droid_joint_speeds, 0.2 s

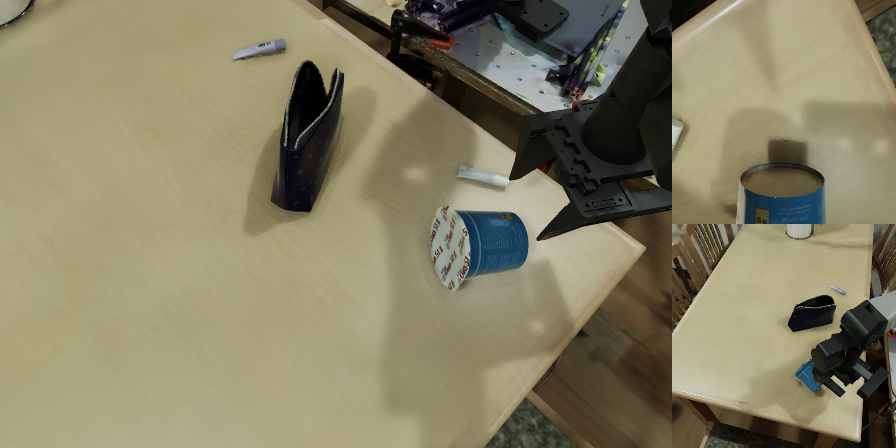R joints 43 125 113 -75 -1 -105, 355 281 124, 4 6 -100, 52 85 7, 74. Camera 656 320 542, -28 -34 -90, -75 66 -2

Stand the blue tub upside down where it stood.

[0.17, 0.10, -0.14, 0.20, 0.35, 0.21, 0.00]
